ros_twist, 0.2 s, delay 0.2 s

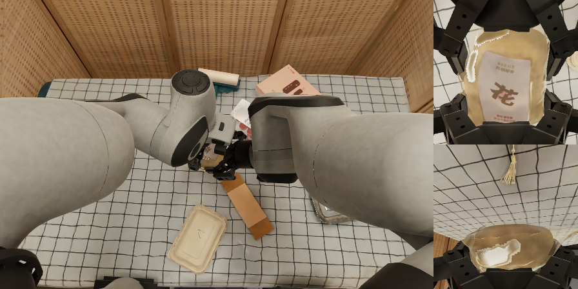R 404 30 122, 17 77 -62, -98 22 0, 78. L 411 62 126, -1 0 -100, -98 21 1, 76. Camera 117 2 839, 41 2 -91, 5 -100 0

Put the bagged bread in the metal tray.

right_twist: {linear: {x: -0.001, y: 0.005, z: -0.004}, angular: {x: 0.00, y: 0.00, z: 0.04}}
right_gripper: {position: 0.078}
left_twist: {linear: {x: 0.000, y: 0.000, z: 0.005}, angular: {x: 0.02, y: -0.04, z: -0.04}}
left_gripper: {position: 0.085}
